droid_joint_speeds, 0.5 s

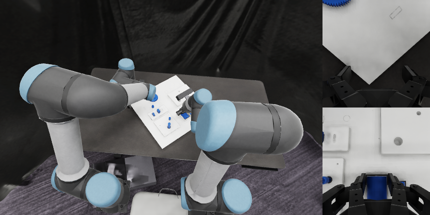R joints -182 -77 137 -167 -77 -37, 460 -76 45, 28 21 -94, 60 -80 0, 36. L joints -196 -66 113 -131 -91 80, 524 236 19, -12 1 -99, -99 11 12, 85. Camera -87 49 963, 52 0 -85, 4 -100 3

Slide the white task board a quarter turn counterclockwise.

[-0.05, 0.02, -0.06, 0.10, 0.05, -0.23, 1.00, -0.01, -0.09, 0.14, -0.06, -0.02, -0.20, 0.00]
